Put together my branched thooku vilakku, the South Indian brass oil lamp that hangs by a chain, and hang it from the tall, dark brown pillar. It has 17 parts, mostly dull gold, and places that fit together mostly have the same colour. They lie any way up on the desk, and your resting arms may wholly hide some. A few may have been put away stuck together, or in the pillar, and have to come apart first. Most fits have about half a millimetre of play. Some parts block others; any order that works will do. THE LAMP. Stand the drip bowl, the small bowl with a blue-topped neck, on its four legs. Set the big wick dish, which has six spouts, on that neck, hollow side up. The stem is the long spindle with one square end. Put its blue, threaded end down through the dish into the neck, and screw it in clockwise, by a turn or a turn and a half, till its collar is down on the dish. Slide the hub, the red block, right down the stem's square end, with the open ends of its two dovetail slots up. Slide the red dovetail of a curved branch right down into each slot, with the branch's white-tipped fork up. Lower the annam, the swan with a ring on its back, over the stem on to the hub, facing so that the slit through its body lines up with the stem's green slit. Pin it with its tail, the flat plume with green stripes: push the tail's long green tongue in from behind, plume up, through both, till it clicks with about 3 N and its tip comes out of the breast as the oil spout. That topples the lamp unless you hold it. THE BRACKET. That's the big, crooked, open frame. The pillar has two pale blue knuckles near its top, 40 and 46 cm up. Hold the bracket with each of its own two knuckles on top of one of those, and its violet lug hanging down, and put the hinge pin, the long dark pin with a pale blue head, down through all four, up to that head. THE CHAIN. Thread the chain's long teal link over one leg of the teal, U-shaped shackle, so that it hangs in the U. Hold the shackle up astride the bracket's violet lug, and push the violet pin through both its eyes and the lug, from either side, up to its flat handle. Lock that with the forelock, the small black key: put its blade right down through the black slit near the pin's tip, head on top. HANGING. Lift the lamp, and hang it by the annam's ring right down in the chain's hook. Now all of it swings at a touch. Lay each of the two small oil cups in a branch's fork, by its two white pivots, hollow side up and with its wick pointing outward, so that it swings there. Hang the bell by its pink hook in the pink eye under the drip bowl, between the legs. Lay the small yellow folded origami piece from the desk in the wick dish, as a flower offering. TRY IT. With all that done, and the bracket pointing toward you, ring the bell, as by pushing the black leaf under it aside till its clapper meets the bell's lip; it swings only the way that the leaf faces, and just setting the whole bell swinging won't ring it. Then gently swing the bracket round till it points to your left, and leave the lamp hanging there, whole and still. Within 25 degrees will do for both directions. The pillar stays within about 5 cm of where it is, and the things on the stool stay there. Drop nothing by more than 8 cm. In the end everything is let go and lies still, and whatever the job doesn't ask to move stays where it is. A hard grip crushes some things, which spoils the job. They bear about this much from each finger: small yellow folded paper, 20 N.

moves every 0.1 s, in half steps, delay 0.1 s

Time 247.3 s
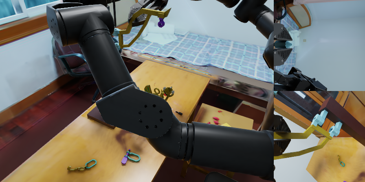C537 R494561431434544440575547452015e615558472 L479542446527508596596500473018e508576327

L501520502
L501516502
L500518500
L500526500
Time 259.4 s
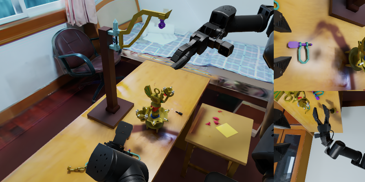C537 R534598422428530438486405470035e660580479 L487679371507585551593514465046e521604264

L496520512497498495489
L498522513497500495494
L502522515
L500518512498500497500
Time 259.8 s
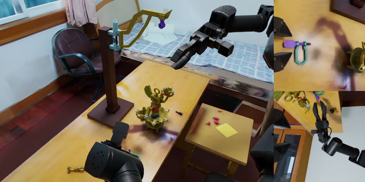C537 R534598422428530438486405470035e661580479 L486684373509586550593510465036e519608269

L501510509
L500508507
L499510505
L502514508
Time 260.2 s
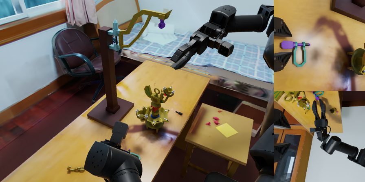C537 R534598422428530438486405470035e661580479 L486686375510587549593509465036e519610271

L502514508
L503512505
L503506501502500499464
L503502501502500499464
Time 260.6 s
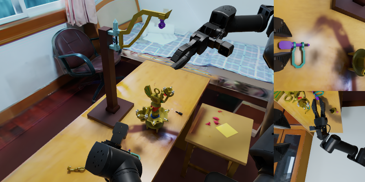C537 R534598422428530438486405470035e661580479 L487688376510586550593509465023e519611272

L502502499500500500474
L500500500500500500482
L500500500500500500482
L500500500500500500482
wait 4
R504514491487504489500 L503486498
R510528482474510481500 L508470498502500499490
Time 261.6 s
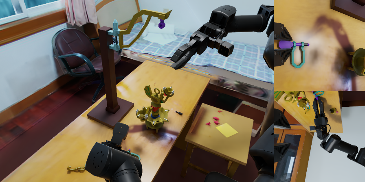C537 R534599422427529438484405474035e661581479 L487687376511586549593509465019e519610272

R514540477470512478500 L511460498
R515540475470510478500 L511458498504500500490
R514538473469510477500 L518456496
R512536474469510477500 L522458494
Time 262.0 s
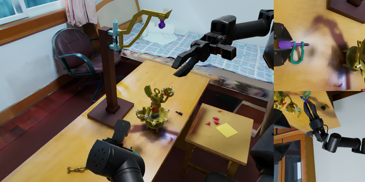C537 R536606417427527438467406498035e665583478 L490680374511585551593508465019e520607268

R512538474470510478500 L526458493
R512538474470510478500 L530458491
R511538472470510478505 L532456495503504501490
R511538472470510478505 L533456496503506501490
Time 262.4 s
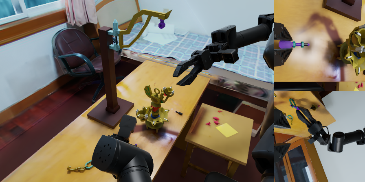C537 R539614412426525438452416523037e667585477 L497671372512585551593508464019e521602264

R510538470469510477500 L535454500500510500490
R508538471468510478500 L537454503500514500490
R509538469469508479500 L536452509501518502490
R508540467469508477500 L535452507501520502490
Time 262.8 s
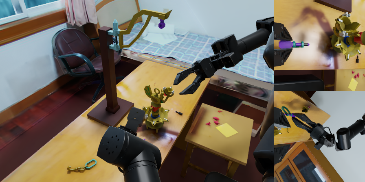C537 R540622407425523438442432545039e666587477 L505663372518585549589507454019e521600263

R508540467469508477500 L536450509501520502490
R507538465469508479500 L537452510501520502490
R507540465468508478500 L535452511503520501490
R507542465469506477500 L535452511503520501490
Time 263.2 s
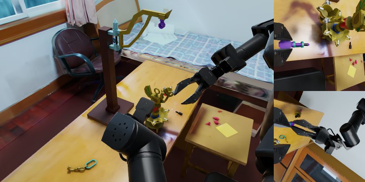C537 R541630401424521438437454562039e663590478 L512654374525585546581507442019e520598264

R506542464469506477500 L535452511502522503490
R504540465469508477500 L537450510502522503490
R503526477483504487500 L521468508501512502490
R504522479485502491500 L519474507501510502490e495508510
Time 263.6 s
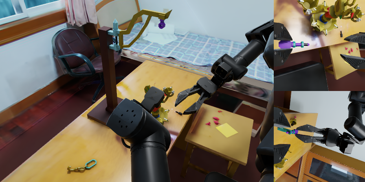C537 R542636396424520438435473571039e660593478 L518647375529585544574508434019e518598266

R500522481481504488500 L524472504500512500490
R503526477480504486500 L525470506503512501490
R501514486489502493500 L512482504503508501490
R502514487491502494505 L510484505501508502490
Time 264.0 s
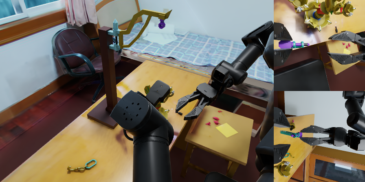C537 R542640393424518438435487575040e657596478 L522642376532585541569509428019e517599268

R500512488490502492505 L512484504500506500490
R501512486490502492500 L511484503500506500490
R498510489491502494500 L513486502500506500490
R500510488491500494500 L511486503501506502490
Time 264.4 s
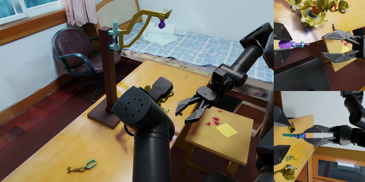C537 R542642391424518438436495577044e655598478 L524639376534585540566508426019e516599270

R500510488492502495500 L511486503501506502490
R500510488491502496500 L509486504500506500490
R500508493493500497500 L507490503
R501504497 L499496503
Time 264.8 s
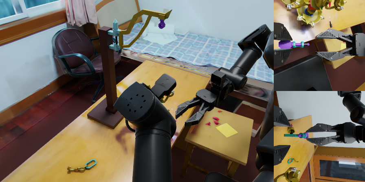C537 R542644390424517438437500578044e654599478 L526638376535585539564508424019e516599271

hold
hold
hold
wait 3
R484502486502500496480
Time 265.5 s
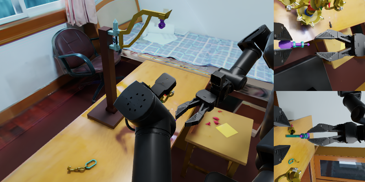C537 R542644390424517438437500577044e652599478 L526637376535585539564508424019e515599271

R470506478504498495480
R478496483503498501485
R480500491503500501494
R479504489
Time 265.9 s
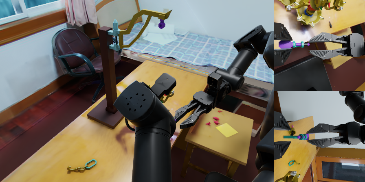C537 R538645386425520437436501577025e647601478 L526637376535585539564508424019e515599271

R477500489
R481502493
R488502496
R489502497
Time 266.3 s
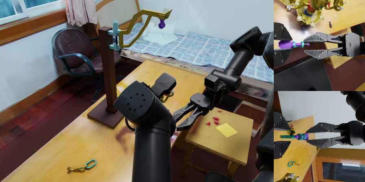C537 R535646384425520437436500577024e643602478 L526637376535585539564508424019e515599271

R488502496
R485502495
R486502492
R491502496502500499476
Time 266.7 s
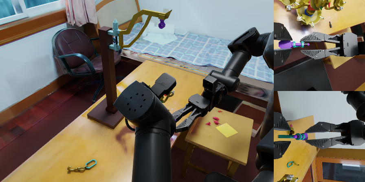C537 R533646382425520437436500577024e641602478 L526637376535585539564508424019e515599271

R496502500502500499476
R497498502500500500485
R498496501501500502493
R498496501501500502493
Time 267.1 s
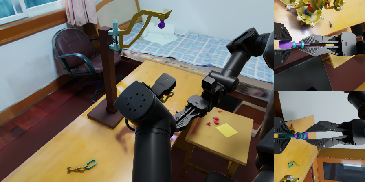C537 R532647382425521437436501577008e640603478 L526637376535585539564508423019e515598271

R498496501501500502493
R498496501
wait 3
L494500494
L488500488
L480502482
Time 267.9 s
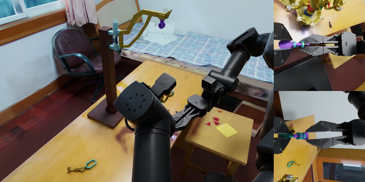C537 R532646382425521437436500577008e640603478 L524637375535585539563509423019e516598270

L479502480
L475502478
L476502480
L477504481
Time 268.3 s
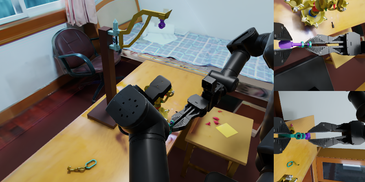C537 R532646382425521437436500577008e640603478 L520637372535585539563509423019e517597267

L486504488
L488502488
L488502488
L486502488
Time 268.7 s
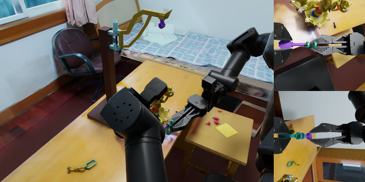C537 R532646382425521437436500577008e640603478 L518637370535585539564509423019e518596266

L487502487
L488502488
L491502489
L496502493
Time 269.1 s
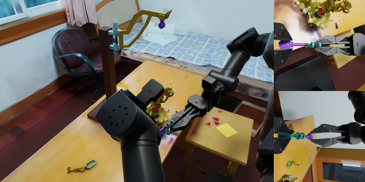C537 R532646382425521437436500577008e640603478 L515638368535585539564509424019e519596265

L500500496
hold
hold
L480522503499492498490
L460544508499484498490
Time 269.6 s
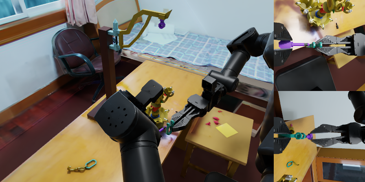C537 R532646382425521437436500577008e640603478 L514639369534585540565509425019e519596265

L456554508498482497490
L458554507497480495490
L454554509497480495490
L457552510495482496490
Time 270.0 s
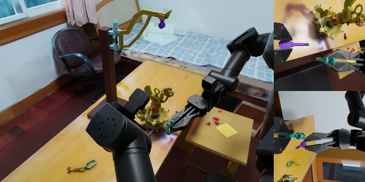C537 R532646382425521437436500577008e640603478 L504649371530585544575507435019e518599266

L457552510495480496490
L457554510498480497490
L458554507498482497490
L458554507497482495490
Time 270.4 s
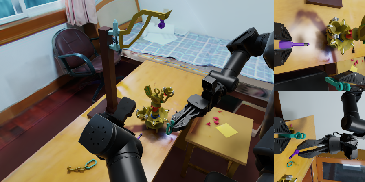C537 R532646382425521437436500577008e640603478 L493660374524585547585505447019e517604270

L454554509495480496490
L456554508496480498490
L459554509498482497490
L459558506498482497490
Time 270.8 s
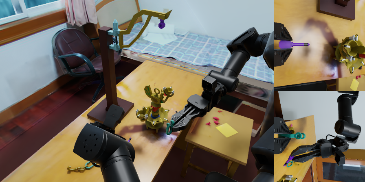C537 R532646382425521437436500577008e640603478 L485669376520585548591503458019e516608274

L464554506498484497490
L479550501498490497490e503530520
L491544501e506528513
L498536501
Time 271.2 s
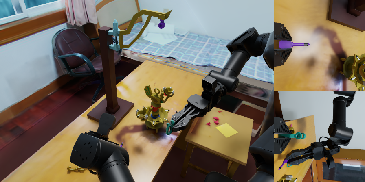C537 R532646382425521437436500577008e640603478 L480680377517586549594501465019e516612278

L497528499
L497524499497498499490
L499522498
L500512500
